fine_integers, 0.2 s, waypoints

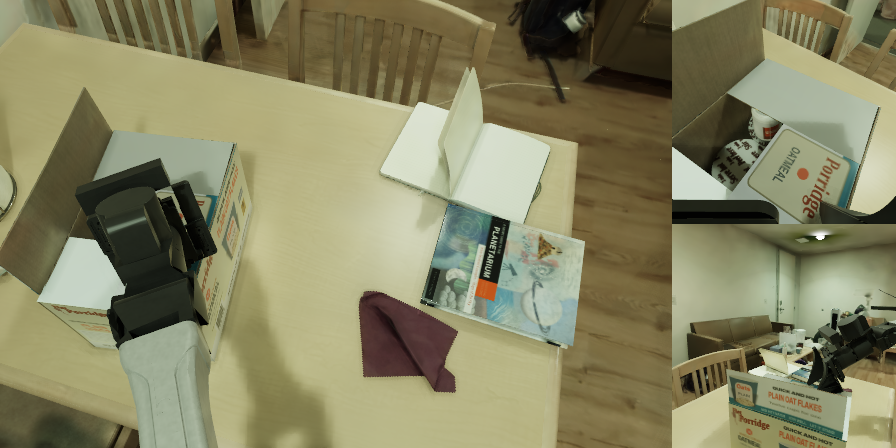R 416 315 201, 67 54 -51, 64 -77 3, 71. Camera 145 0 814, 50 14 -85, 27 -96 0
41640,31491,20066,-23331,-8672,-13492,7055

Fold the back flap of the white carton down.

36883,32287,24074,-22589,-8708,-13461,7083
